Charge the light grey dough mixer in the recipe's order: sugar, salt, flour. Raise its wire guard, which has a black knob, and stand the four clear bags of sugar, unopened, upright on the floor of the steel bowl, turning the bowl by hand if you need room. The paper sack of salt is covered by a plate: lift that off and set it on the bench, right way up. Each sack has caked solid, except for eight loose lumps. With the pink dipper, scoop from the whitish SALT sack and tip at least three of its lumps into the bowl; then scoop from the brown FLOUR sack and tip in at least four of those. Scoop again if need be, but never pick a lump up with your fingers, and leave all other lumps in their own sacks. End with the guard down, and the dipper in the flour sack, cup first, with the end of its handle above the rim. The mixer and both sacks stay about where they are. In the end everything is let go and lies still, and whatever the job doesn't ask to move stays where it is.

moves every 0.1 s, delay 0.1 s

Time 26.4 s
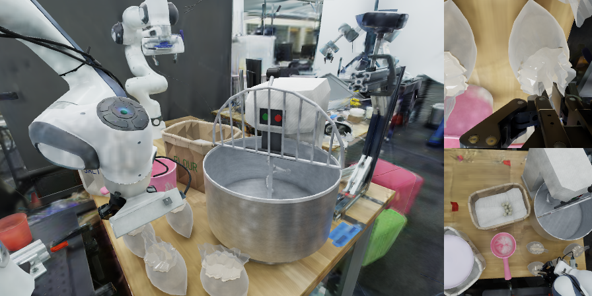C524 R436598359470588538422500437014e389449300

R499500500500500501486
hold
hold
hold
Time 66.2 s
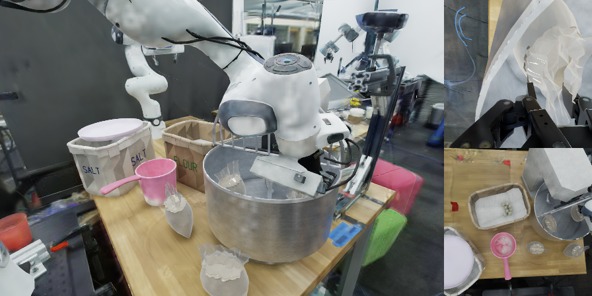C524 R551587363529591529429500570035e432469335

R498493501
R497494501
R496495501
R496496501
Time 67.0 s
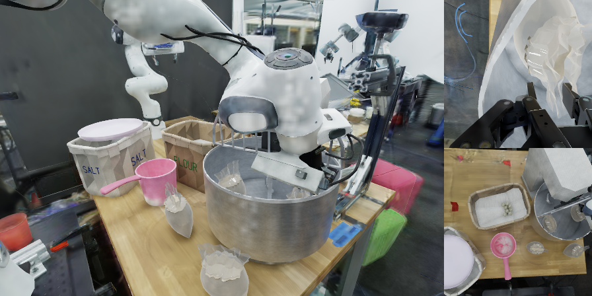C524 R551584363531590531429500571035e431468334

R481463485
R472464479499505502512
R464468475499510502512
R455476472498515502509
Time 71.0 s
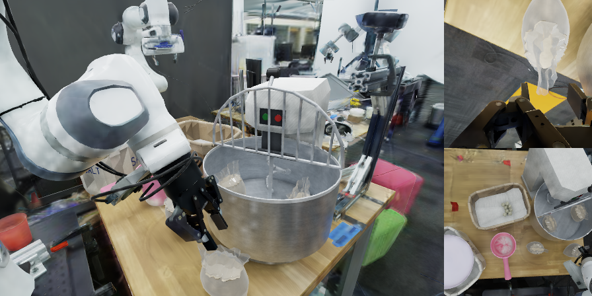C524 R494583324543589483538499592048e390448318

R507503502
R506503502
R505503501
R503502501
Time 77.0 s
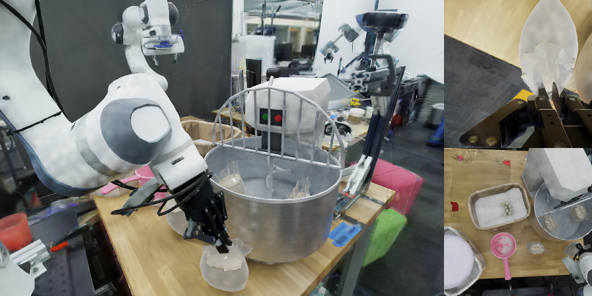C524 R498590326540590485536499593014e401450315

R493442496498498495490
R493442495498499496490
R492430494497499496490
R492418494497499496490
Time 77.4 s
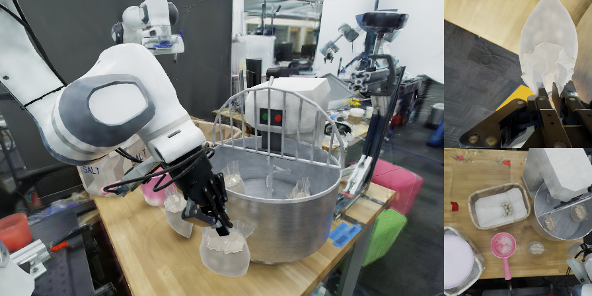C524 R498579326541590486536498593014e388448318

R491407496498499496490
R490425497499499496490
R489424498499499497490
R491422499500497498490
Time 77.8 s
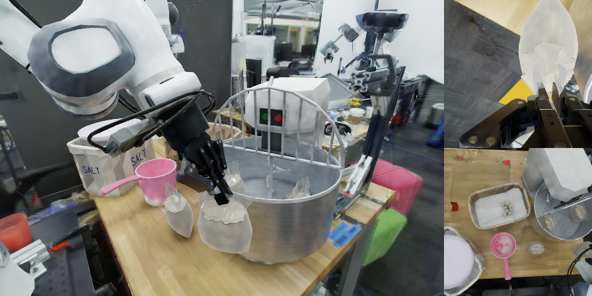C524 R498560325543589484536500593014e371448316

R495414500500496498490
R497429501501496498490
R501433508501490498490e469509478
R505437515501484499490
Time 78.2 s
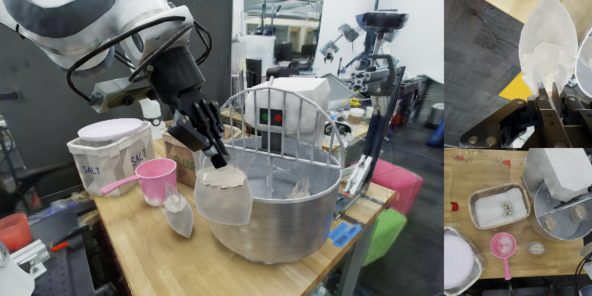C524 R498542325544588483534501594014e360450312

R511449523502478499490
R515459527502475499490
R517473529502473499490
R519482530501472500490
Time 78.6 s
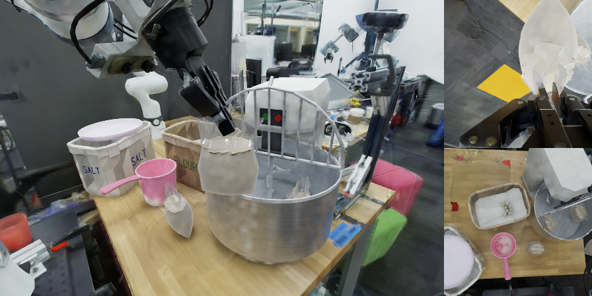C524 R502531331547588492515501599014e360450307

R522487531502471499490
R525488532502471498490
R527488532503471497490
R527487532503471497490
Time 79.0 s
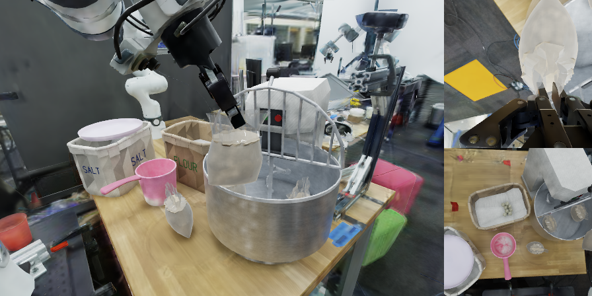C524 R507531340545589505488501599014e367449304

R528487532503471497490
R528486531502471497490
R528486532502471497490
R528487532503471496490
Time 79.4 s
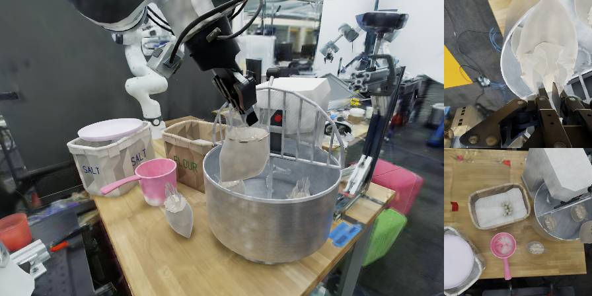C524 R513533348541589518461500592014e376448303

R528491532503471496490
R528496532503471497490
R524504527503477497490
R519512522502483498490
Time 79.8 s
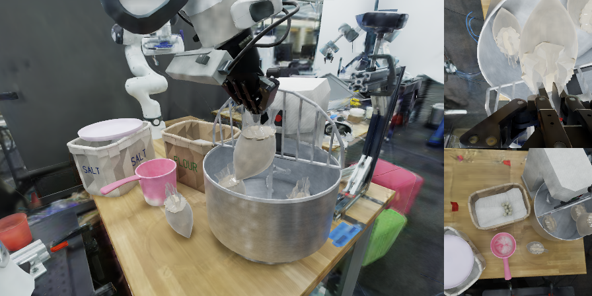C524 R519536357536589529437500578014e386448306

R513518515502489498490
R509520511503493497490
R508521508503496497490
R507521506504498496490
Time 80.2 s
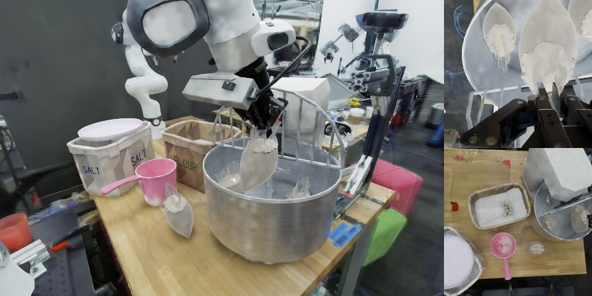C524 R522546361531589532429499571014e394449313

R504526506504499496490
R503530506504499496490
R502522505503499497490
R502524505503499497490
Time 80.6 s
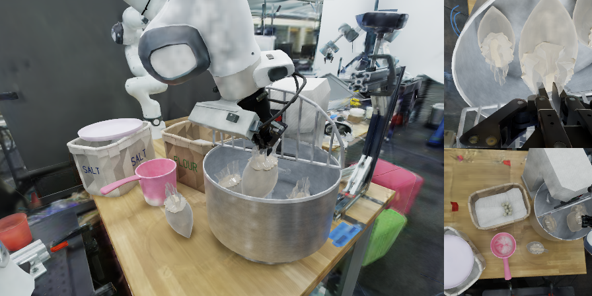C524 R523558362531589533429499570014e399450321

R503525505503499497490
R502529505504499496490
R503520504503499496490
R507521507502499496490
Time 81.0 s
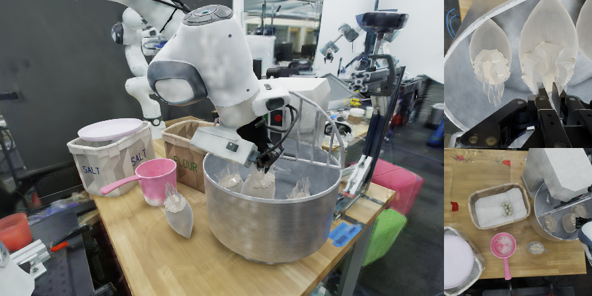C524 R522570363531589533429498570014e404452329

R511522510503499496490
R514520511503500496490
R526510515503500496490
R534499518502500496490
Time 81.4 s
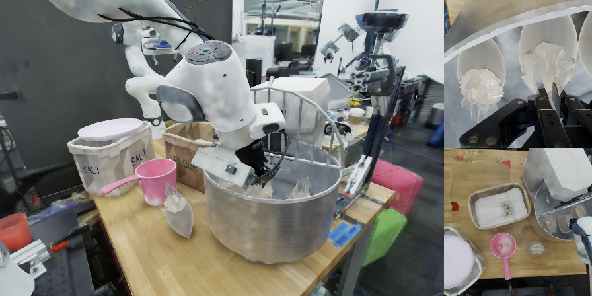C524 R521581365530589533428498570014e409456337

R536489519503500495490
R533487520504500496490
R528488518505500498490
R524489517505500499490
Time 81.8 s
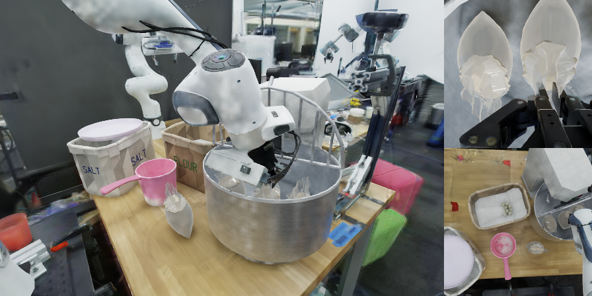C524 R529583369532589532428502569014e414460343

R521490516505501499490
R519490514505501499490
R515490511504502499490
R511494508504502499490
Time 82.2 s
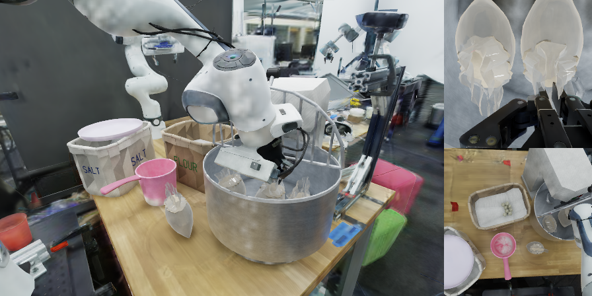C524 R533583372532589533427501568014e416462345

R509497505504502499490
R508497504504502499490
R507500504504501499490
R507503504503501499490
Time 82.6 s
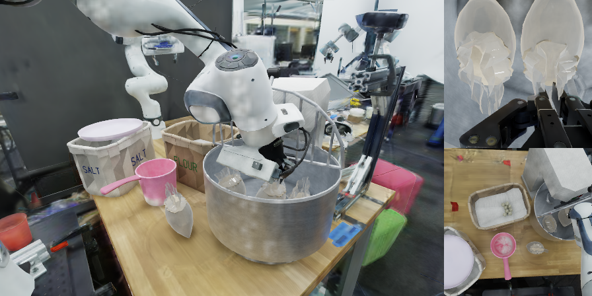C524 R534583373533588533428501569014e417463346

R506503504
R506503504
R505503504
R505503503
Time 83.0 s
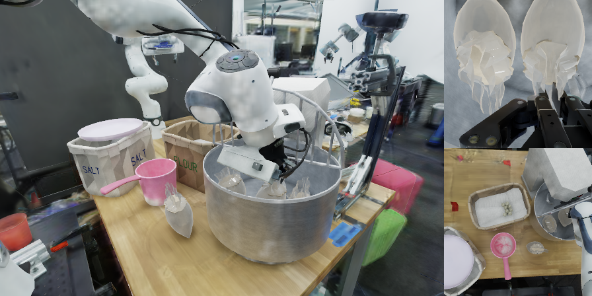C524 R535583373533588534429500570014e417463345

R504503503
R504503502
R504503502
R503503502
R503503502
R503503502
R503503502
R503503502
R503503502
R503503502
R503503502
R501494501502500499490
R500484500503500498490
R502483500506500495490
R503483500509500492490
R504482499512500489490
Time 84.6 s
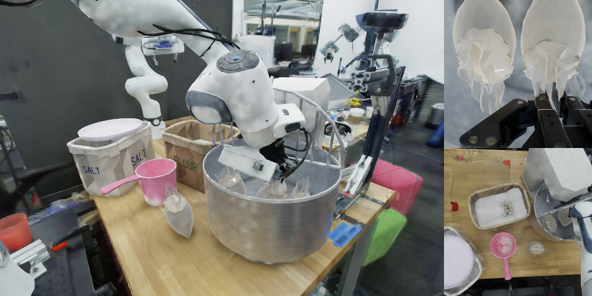C524 R535583374534587535429500570014e418463345

R504482498512500488490
R503482498509500490490
R501482498506500493490
R500482499504500495490
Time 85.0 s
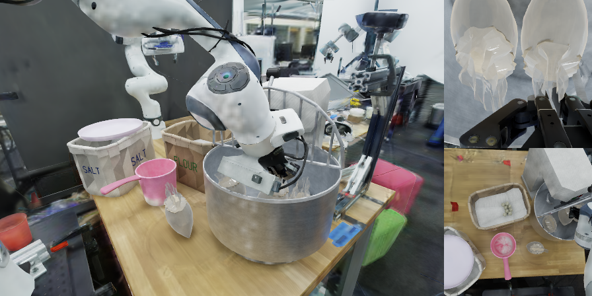C524 R537583374540581542429498570014e419463344

R499482499503500496490
R499482499503500496490
R499482499502500496490
R499482499502500496490
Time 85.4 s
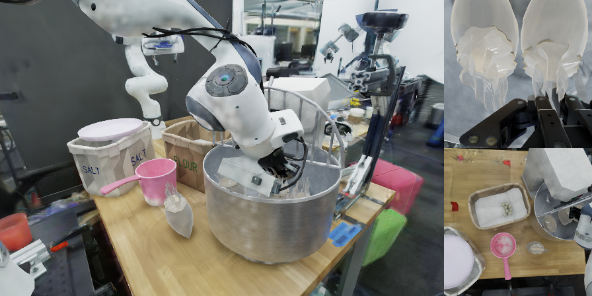C524 R537582374541580543429499570014e419463343

R498483499503500497490
R498486500
R498492500
R498497501
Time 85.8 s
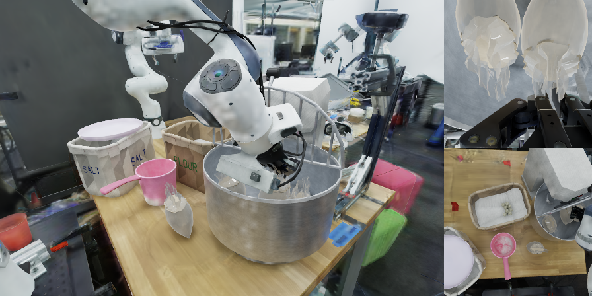C524 R537578373544578544429500570014e418461341

R499502502
R500504502
R501504501
R502503500
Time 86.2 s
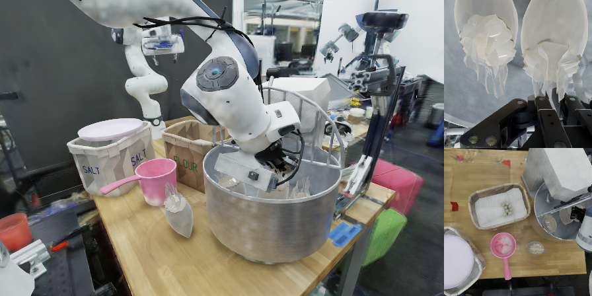C524 R536577373544578545429499570014e417460340

R503503500
R503503500
R503503500
R503502500
R503501500
R503500501
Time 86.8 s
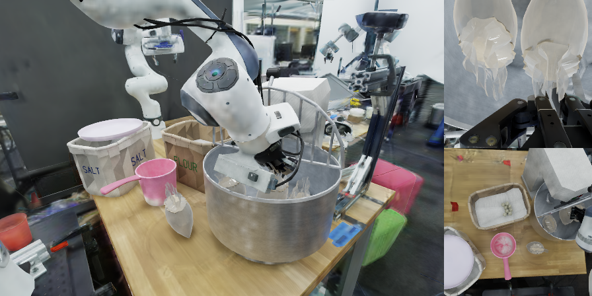C524 R536578373544578545429499570014e417461340

R504499501
R503499501
R503499501
hold
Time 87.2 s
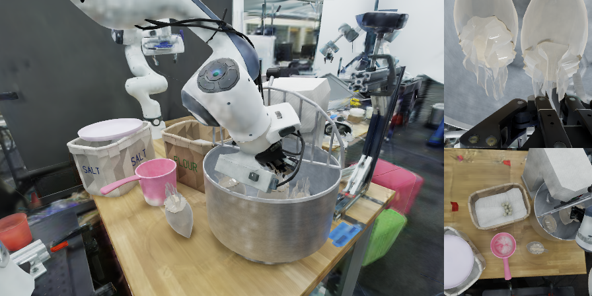C524 R536578374544578545429500570014e417461340

hold
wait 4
R502500503
R505501505
R508501508
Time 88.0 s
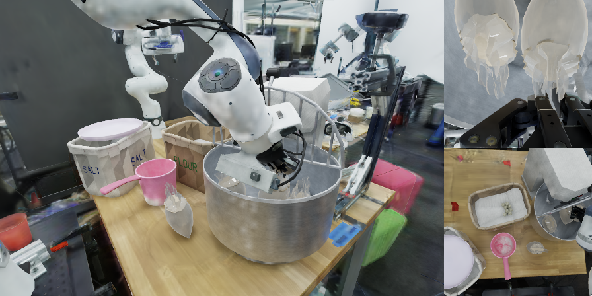C524 R537578374544578545429499570014e418461341

R510502510
R508504508
R505507506
R502508504
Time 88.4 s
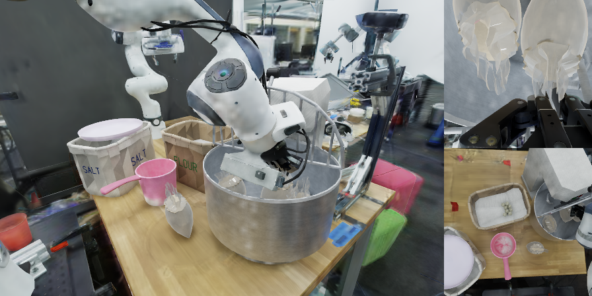C524 R539578375544578545428500570014e419462342

R501509503
R500509503
R500508503
R500508503
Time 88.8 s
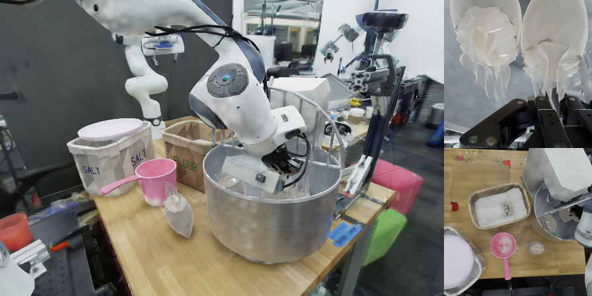C524 R540581376544578545429499570014e420464343

R500508502
R501505502
R501503501
hold
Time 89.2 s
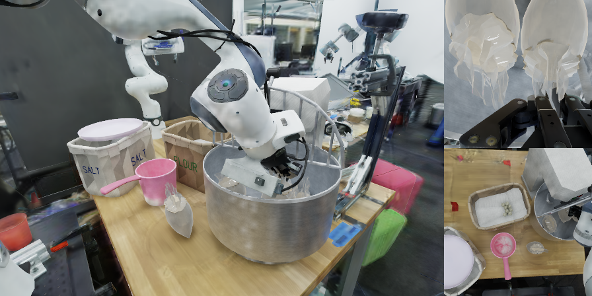C524 R540583376543578545429499571014e421465344

hold
hold
R499501502
hold
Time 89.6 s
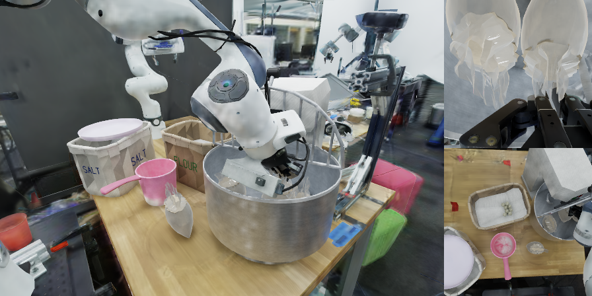C524 R540583376544578545429499571014e421465344

hold
hold
hold
hold
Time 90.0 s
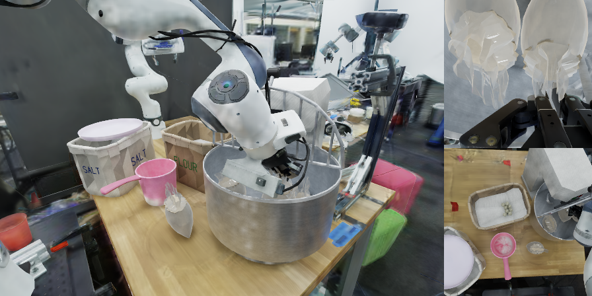C524 R540583376544578545429499570014e421465344

R499501500499500500521
R499501500499500500521
R499501500499500500521
R498503497499500501512
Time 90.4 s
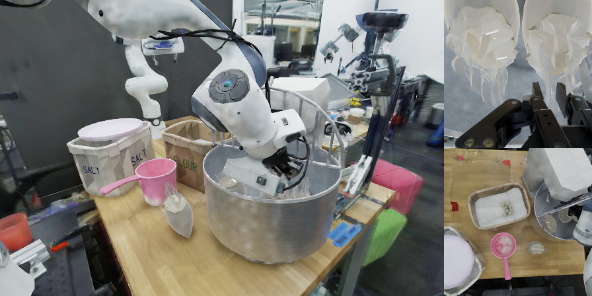C524 R540582377544577546429499570028e421465344

R497504496
R497504495
R497504496
R497504497
